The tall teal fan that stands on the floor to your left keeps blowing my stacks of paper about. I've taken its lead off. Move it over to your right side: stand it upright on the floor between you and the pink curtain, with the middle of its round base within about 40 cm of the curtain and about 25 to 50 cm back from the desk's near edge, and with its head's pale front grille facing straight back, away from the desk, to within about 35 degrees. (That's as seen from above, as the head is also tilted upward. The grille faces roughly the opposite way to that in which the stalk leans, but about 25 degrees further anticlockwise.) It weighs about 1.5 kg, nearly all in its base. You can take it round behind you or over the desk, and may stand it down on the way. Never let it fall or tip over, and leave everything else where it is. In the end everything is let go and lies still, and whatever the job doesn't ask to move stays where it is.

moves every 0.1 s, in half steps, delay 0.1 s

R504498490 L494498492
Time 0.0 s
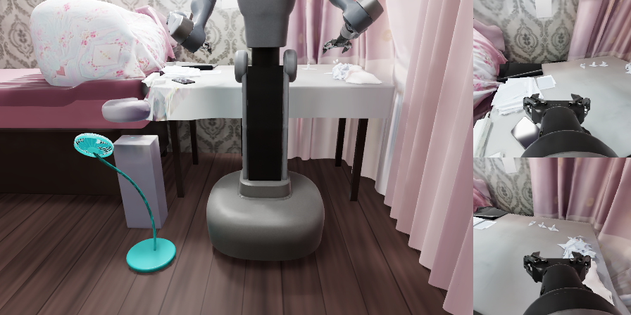C524 R623561708488557581599501515104e605510562 L453557724528558577594500466104e457523578

R505496482498498500500 L487496485498496498500
R512494457492496500500e511444475 L468494463496492496500e494448462
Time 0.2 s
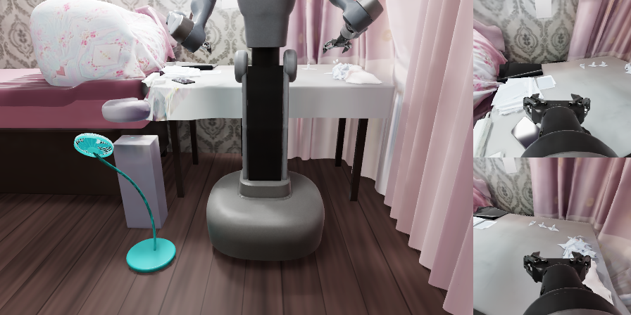C524 R623561707487558581599501515104e605508561 L453557723528558577594499467104e457522577

R515492437490496500500e513420467 L458488446496490494500e494426448
R522494407484494499500 L436492419492484494500
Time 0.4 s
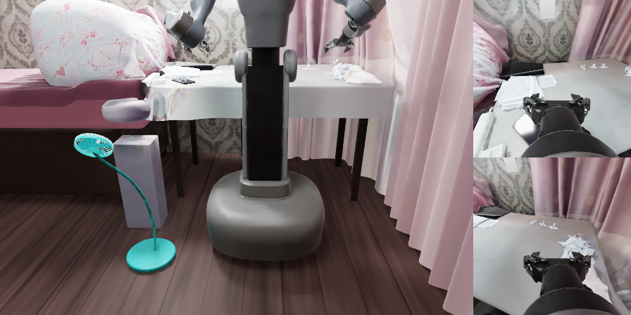C524 R624560702486560579599502516104e605503558 L450556719527558577595496469104e457517574

R523494387480492499500 L426492403490478490500
R525498381478494499500 L423496395486476491500e540400444
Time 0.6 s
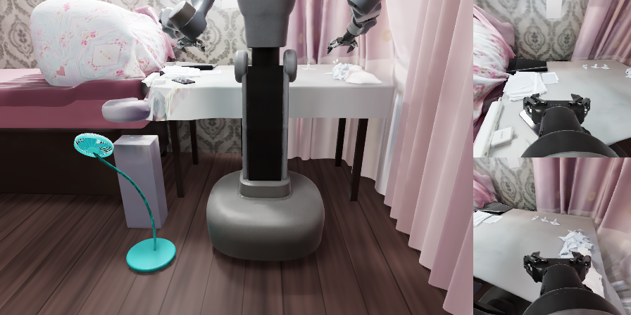C524 R626559692483564575598503519104e604493554 L443554710524559577597493475104e460510568

R521506379478494499500e473386473 L427500393486476491500e530388449
R519512379476494499500e475388481 L435512387482476493500
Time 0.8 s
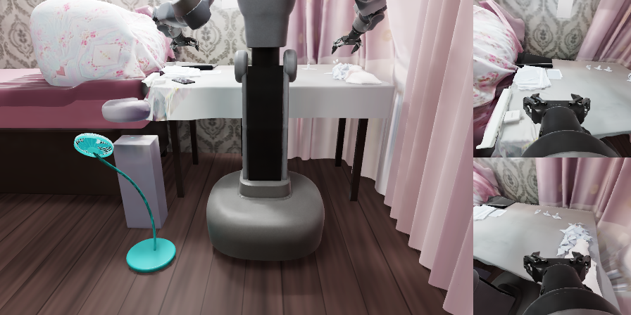C524 R627559680481570569597504522104e601482551 L436553700520562576598488484104e465500563

R514518375474496499500 L439518389480472491500
R509522379474496499500 L449522392478472491500e535406476
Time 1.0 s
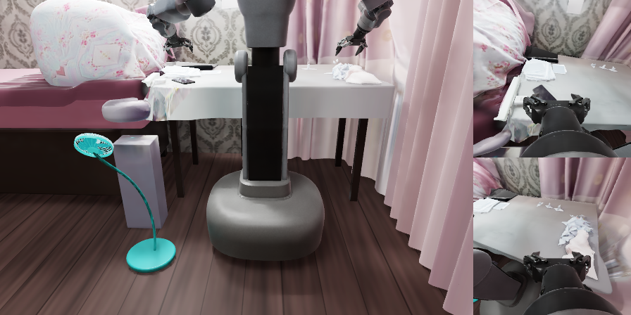C524 R629560667480575563597506524104e598472549 L430555689515566574598484494104e469491559

R505528380474496499500 L455528392476472491500e523396481
R501532382474496497467 L465540389472472493465
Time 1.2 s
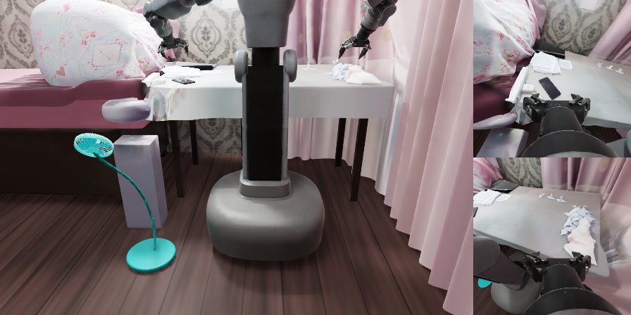C524 R629562655479581555596508525104e595464549 L425557678510571570598480506104e473482557

R495536382474496497467 L471544393474472493466
R487542386472498501475 L485548399472474491474e496398500
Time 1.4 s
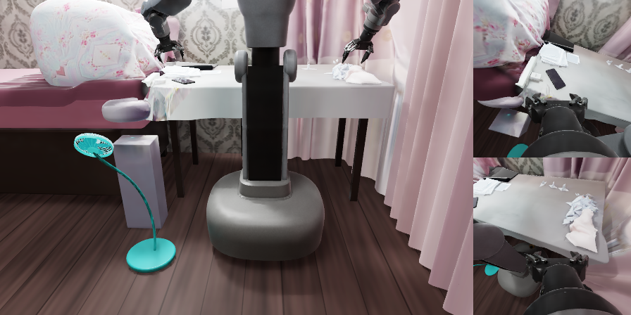C524 R629566643479586547596509526087e592458549 L421561668505577564596479518086e475472556

R485546389472498501492 L489554400470472491492e492418504
R479548391472498499500 L500558408470474491500
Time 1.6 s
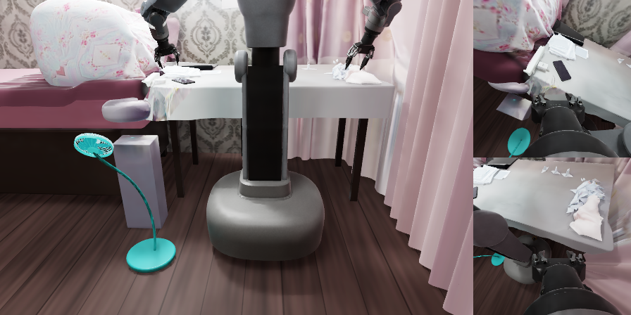C524 R628570631479590538596512526071e590453549 L419566657501583556593479530070e475463556

R475550393474498499500e478484501 L504562410470474493500
R473554397474498499500e482494501 L510564417470474493500e490476502
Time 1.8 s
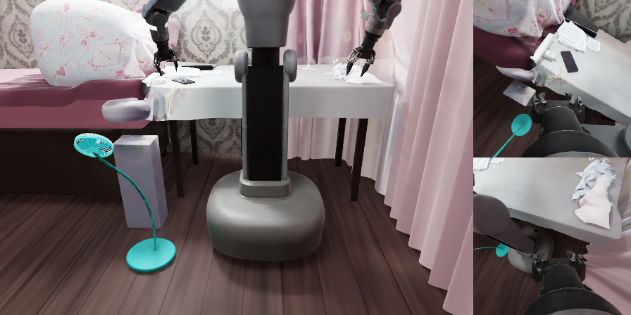C524 R626575620479594528596514526071e589450550 L419572648499589546589480541070e474459556

R472558401474500499500 L516566419468474493500e480486503
R468560403474500499500 L523570425468476493500
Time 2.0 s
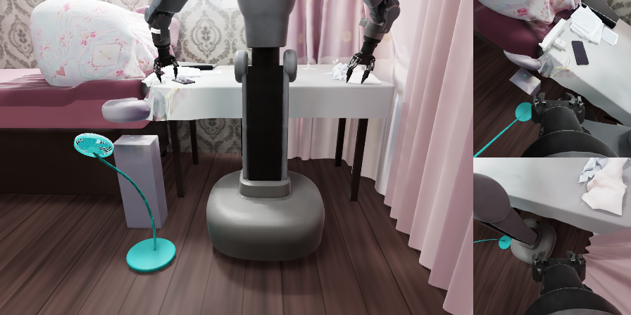C524 R623581610479596519595515525071e588450550 L419579639496594535584484552070e474457557

R466562403472500499500 L529572431468478493500
R464564406472500499500 L531574439470478493500e430496509
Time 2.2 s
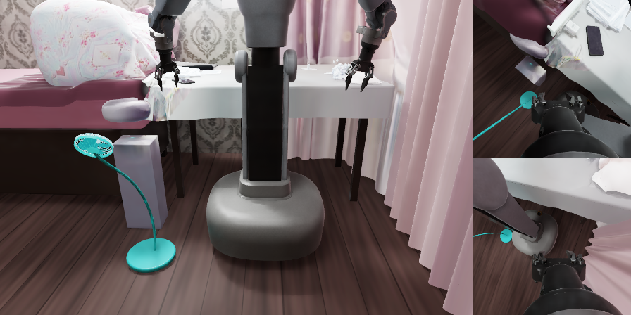C524 R620587599480598509596517524071e588450550 L421587631495597523579489561070e471458557

R462566412474500499500 L535576432468478493500e420504512
R460564420476500499500 L535572436470480495500
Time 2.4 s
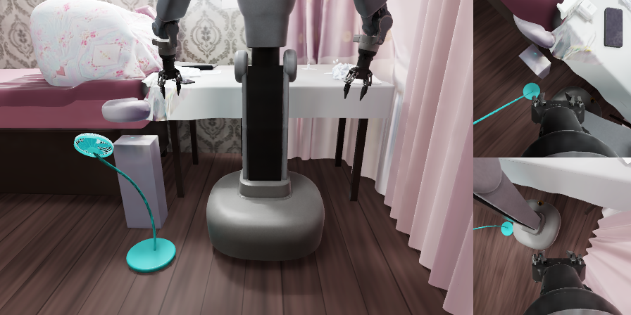C524 R617594589481598499596519522071e589451549 L424594624496599511573495568070e465459557

R463562428478500499500e530524499 L534570448472482495500
R469552443484500499500e532520501 L528558463478486495500e448542510
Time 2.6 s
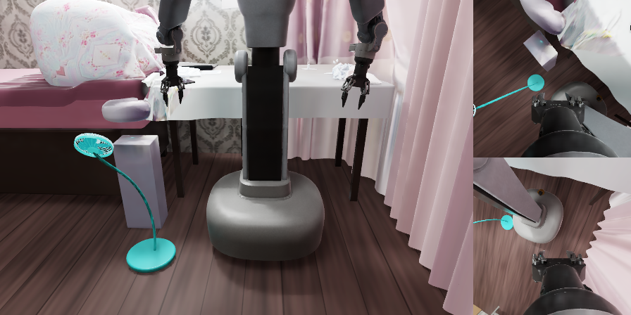C524 R613600581482598491596520521071e591453549 L427602617496600500567503574070e459463558

R474542451486500499500 L523546471484490497500e449530512
R483528469490500500500 L515530477488492499500
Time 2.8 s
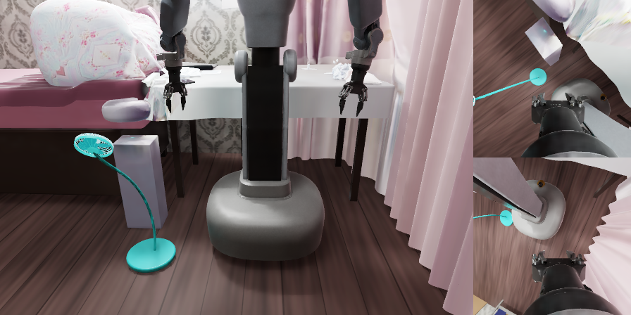C524 R610605576483597485596520520071e594455549 L430607614498600492564507577070e455467559

R489518482494500500500 L511520485492496498500
R498508492 L506510494e468496511
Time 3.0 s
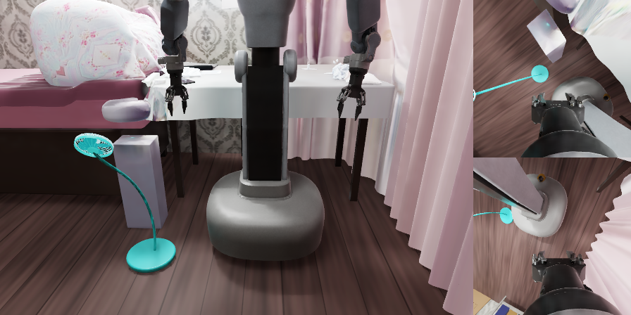C524 R609607573483597482596521519071e594457549 L431610612499599489562510578070e452469560

R498504498e512498501 L504504498e468486509
R500502500e512496501 L500500494
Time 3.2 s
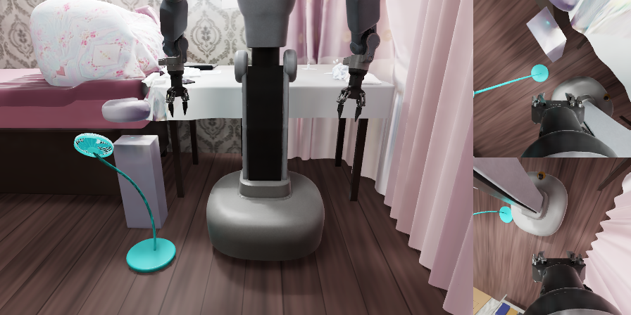C524 R609608572483597481596521519071e595458549 L432611612499599488562510578070e450469560

R498500496
R498498496
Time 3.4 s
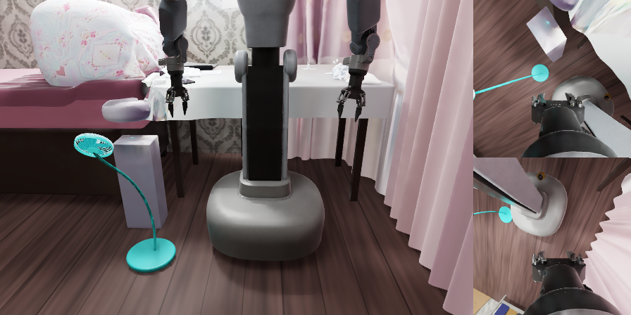C524 R609608573483597481596521519071e596458549 L432611612499599488562510578070e449468561

hold
hold
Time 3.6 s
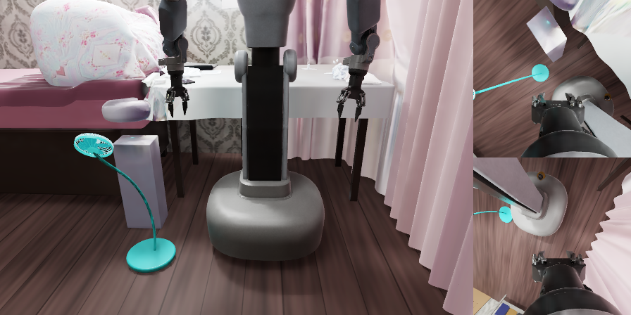C524 R609608572483597481596521519071e596458549 L432611611499599488562510578070e449468561

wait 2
L496502494498504500500
L491504486498510500500
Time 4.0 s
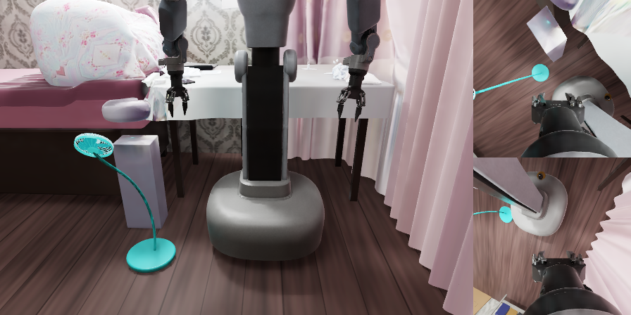C524 R608608572483597481596521519071e596457549 L432611611499599487562511578070e448468561

L481512469494524504500e433466529
L474516451488534507500e410460544
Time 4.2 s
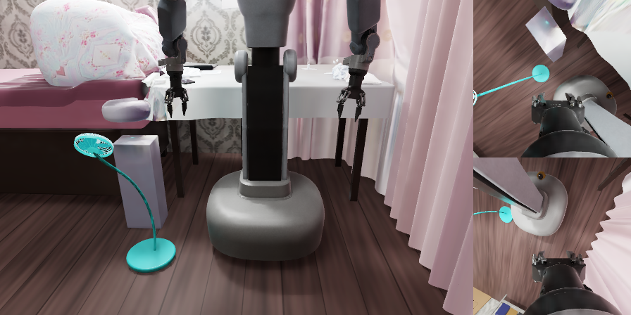C524 R608608572483597481596521519071e596457549 L430612610497599487566512574070e445466563

L467520437484542505500
L463524432484546505500
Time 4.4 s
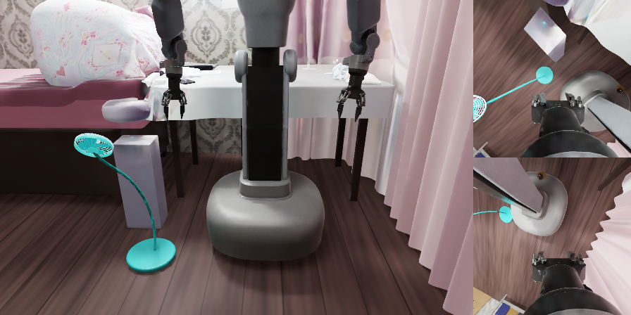C524 R608608572483597481596521519071e596457549 L427613605493598483576516563070e436463567

L459526430484548507500e430490549
L461526428484548507500e430496551
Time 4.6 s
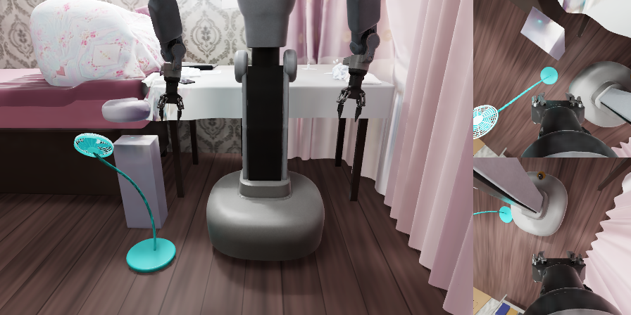C524 R608608572483597481596521519071e596457549 L423616598487597480585521548070e429462571

L459526428484548509500
L459528426484546509500
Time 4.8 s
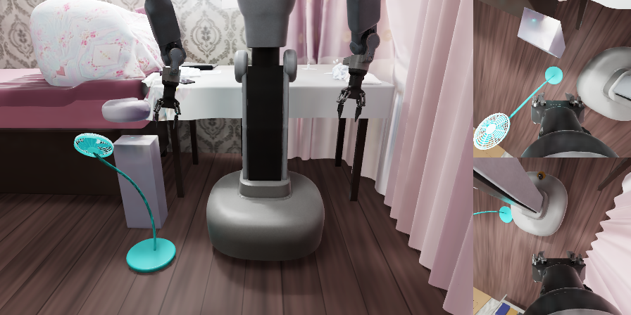C524 R608608572483597481596521519071e596457549 L418619592480595478592526531070e423462576

L457530430484548507500
L455530432484548507500
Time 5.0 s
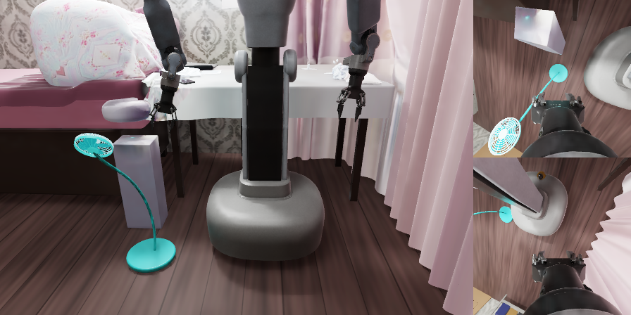C524 R608608572483597481596521519071e596457549 L414621584474594477595530512070e419464579

L453530430484548509500
L453532432484548509500
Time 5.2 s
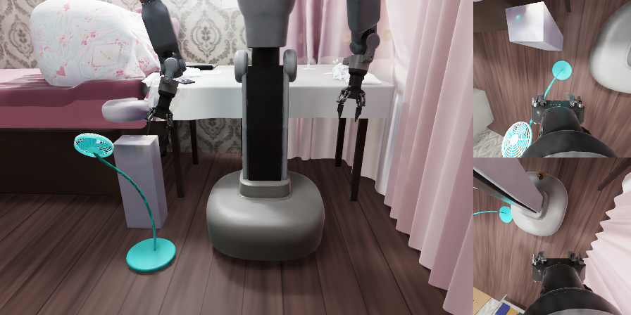C524 R608608572483597481596521519071e596457549 L410625578467592477594532493070e417467581

L451534430484546509500
L449536432486546509500
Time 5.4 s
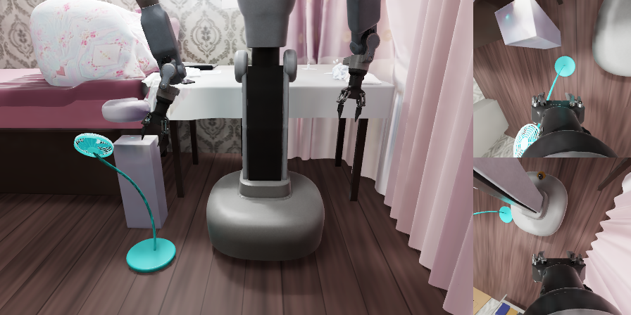C524 R608608572483597481596521519071e596457549 L405628571460589479591534475070e415471582

L445540430486548509500
L443544431484548509500
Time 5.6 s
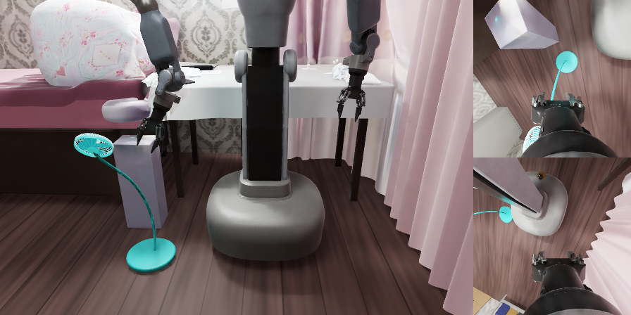C524 R608608572483597481596521519071e596457549 L400632565455587482584535458070e416477583

L447542440486536509500
L452540454490528506500
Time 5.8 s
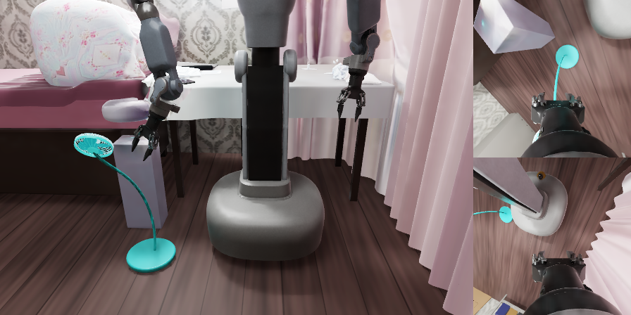C524 R608608572483597481596521519071e596457549 L395636558450585486575535443070e417483583

L465532474496516504500
L477524483498506502500
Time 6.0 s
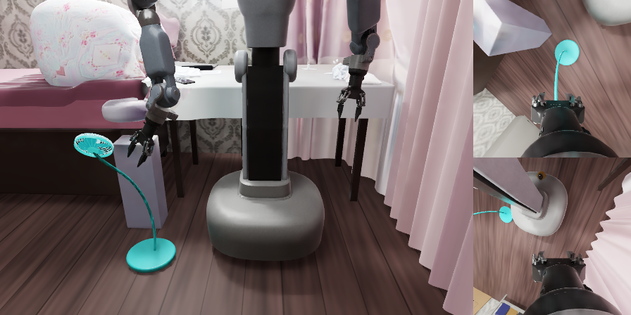C524 R608608572483597481596521519071e596457549 L391640554447584488569534436070e418488582

L490514496
L496506500
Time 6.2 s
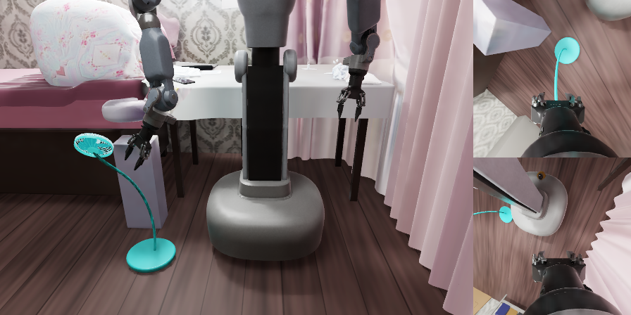C524 R608608572483597481596521519071e596457549 L389642553447584488568534435070e419490582

hold
L504502502
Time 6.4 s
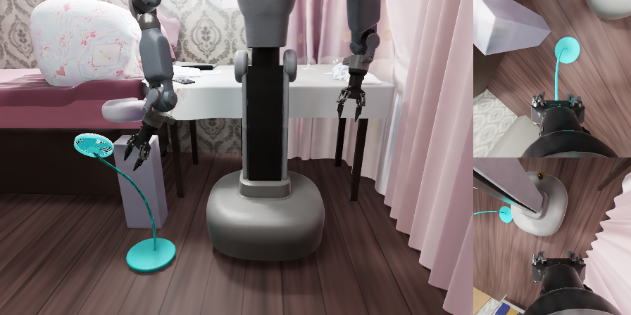C524 R608608572483597481596521519071e596457549 L389642553446584488568534435070e419491582

L504502502
L504502502
L504502502
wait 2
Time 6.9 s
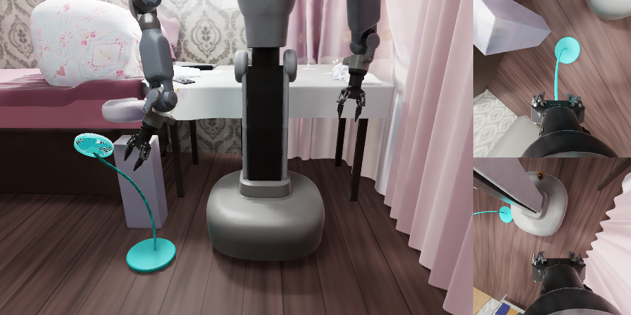C524 R608608572483597481596521519071e596457549 L389642553446584489568534435070e419491582

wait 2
L496510500
L492520498
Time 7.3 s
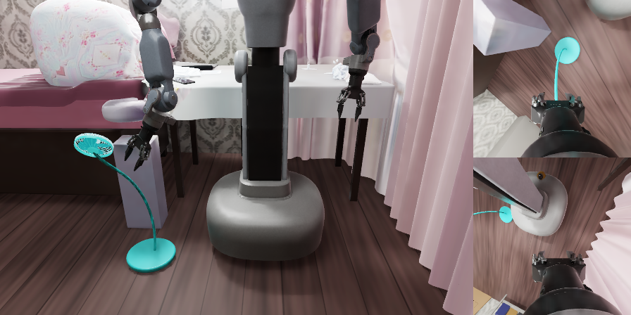C524 R608608572483597481596521519071e596457549 L389643553447584489568534435070e419491582

L480544497
L468562493
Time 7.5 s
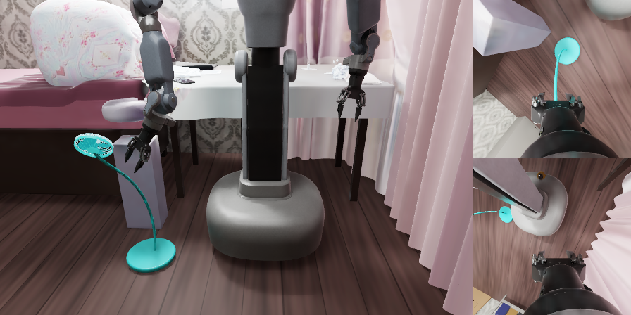C524 R608608572483597481596521519071e596457549 L389646553447584489568534435070e421494583

L464556494500502502466
L462542492498502504466
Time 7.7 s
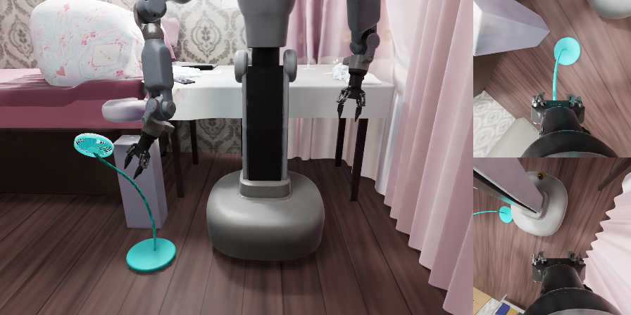C524 R608608572483597481596521519071e596457549 L386653553447584489568534435065e423500583

L473526487498502502476
L482516495500500502493
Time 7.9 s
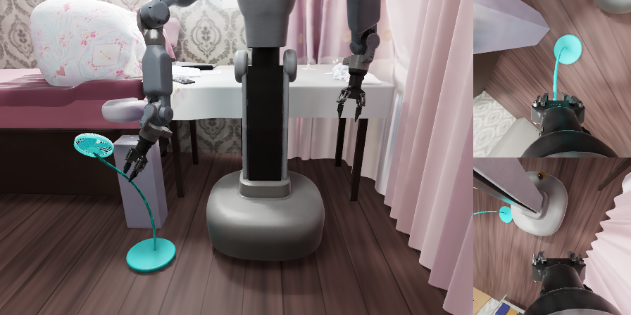C524 R608608572483597481596521519071e596457549 L384657552447584489567534434040e425505584

L488504493498500502462
L496500498498500500463
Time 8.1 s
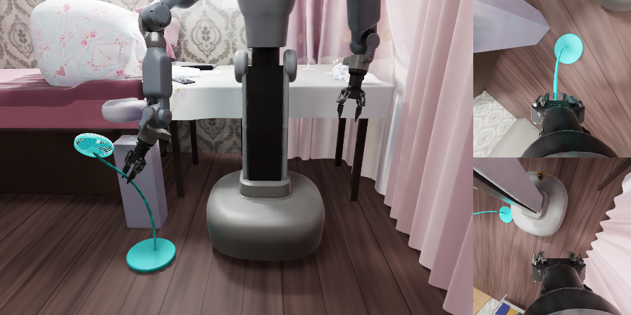C524 R608608572483597481596521519071e596457549 L382658552446584489567535434030e426507584

L496498498500500500475
L496498500500500500488
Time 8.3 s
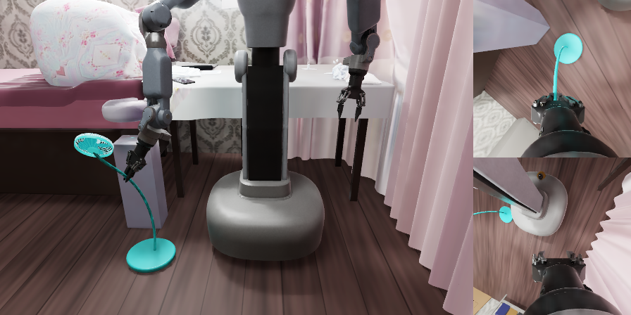C524 R608608572483597481596521519071e596457549 L382658552447584489567534434013e426507585

L496498500500500500487
L494498500500500500487
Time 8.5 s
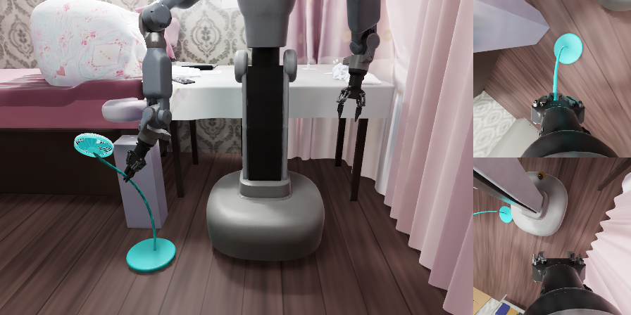C524 R608608572483597481596521519071e596457549 L382658552447584489567534434013e426507585

L498494506498500502490
L501490514
L507484530494500504490
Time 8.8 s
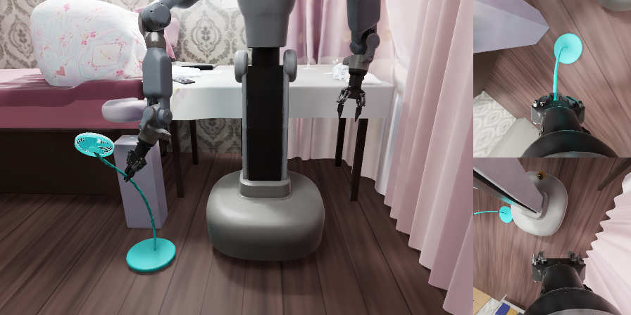C524 R608608572483597481596521519071e596457549 L383658552447584488567534434013e425506585

L510480542490500504490
L512476553488500505490
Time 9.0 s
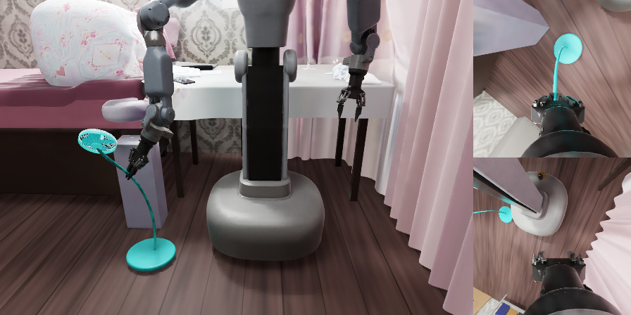C524 R608608572483597481596521519071e596457549 L384657556445583485567532433013e423505585

L517472559486500505490
L516468551488500505490
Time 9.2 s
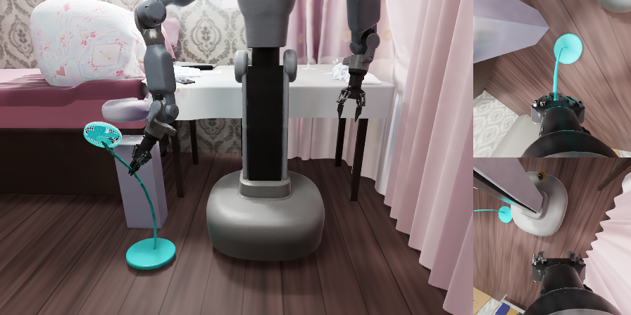C524 R608608572483597481596521519071e596457549 L386654561444581482566530432013e421503587

L514466541490500504490
L507462524492502504490
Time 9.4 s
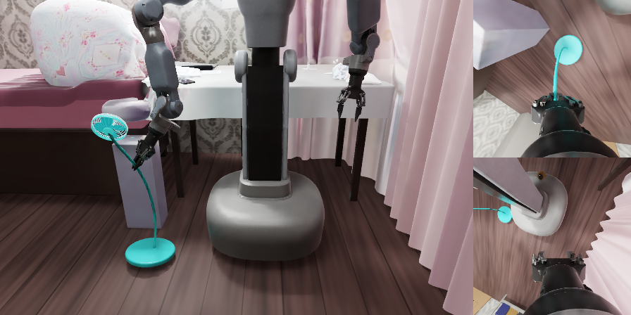C524 R608608572483597481596521519071e596457549 L388652567443580478566528431013e418501588

L501460516494502504490
L494466504
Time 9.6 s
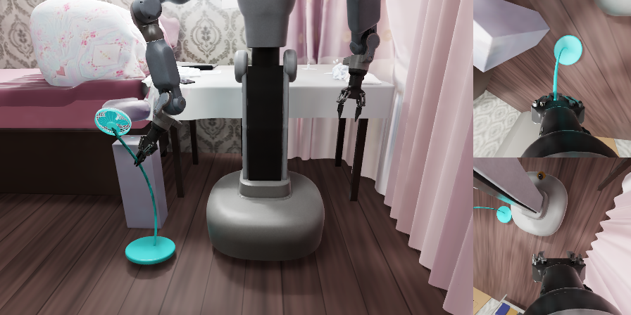C524 R608608572483597481596521519071e596457549 L390648570443579477566528430013e417499589

L492476498
L490484492
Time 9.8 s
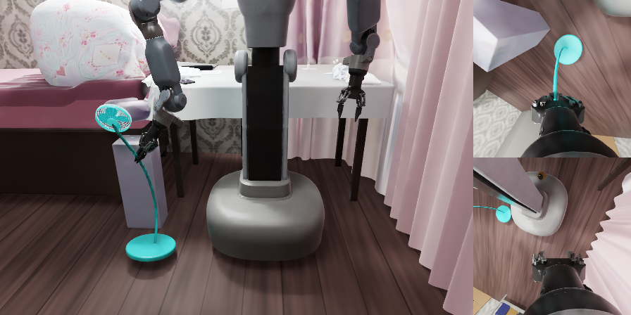C524 R608608572483597481596521519071e596457549 L390646571442578477566527430013e416497589

L490488492e490494508
L488492493e490496508
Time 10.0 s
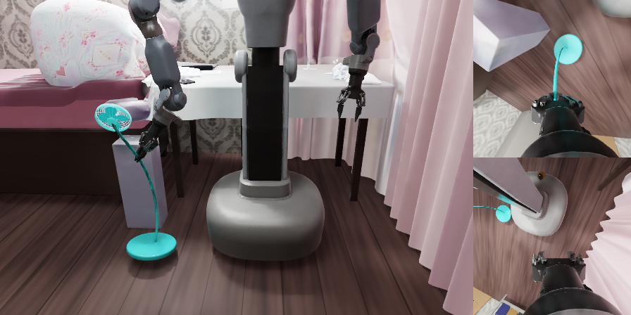C524 R608608572483597481596521519071e596457549 L390645570442578477566527430013e415496589

L490494494
L492494494
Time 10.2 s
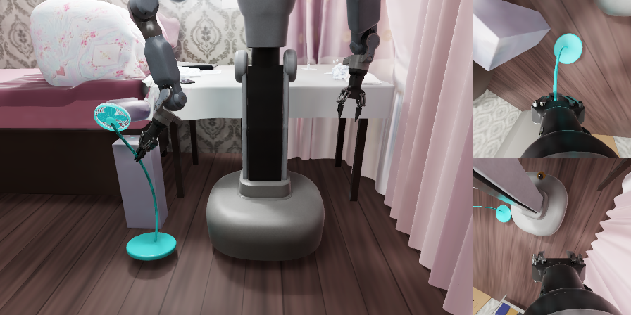C524 R608608572483597481596521519071e596457549 L390645570442578476566527430013e415496590

L492494494
L492494492
L494496494
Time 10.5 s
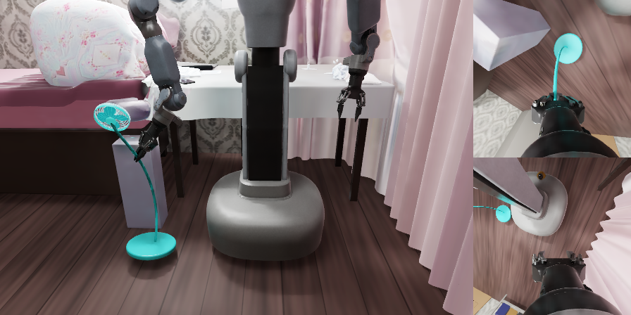C524 R608608572483597481596521519071e596457549 L389645570442578476565528430013e415496590

L496498496
hold
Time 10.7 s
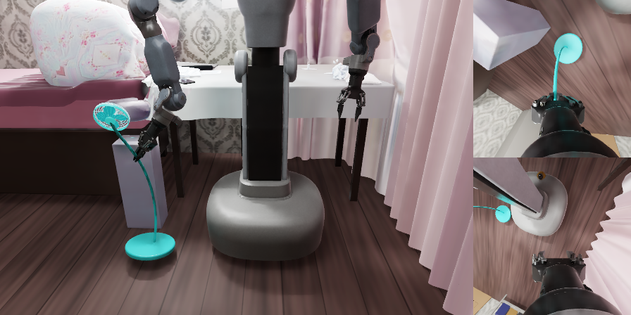C524 R608608572483597481596521519071e596457549 L389644570442578476565528429013e415496590

hold
hold
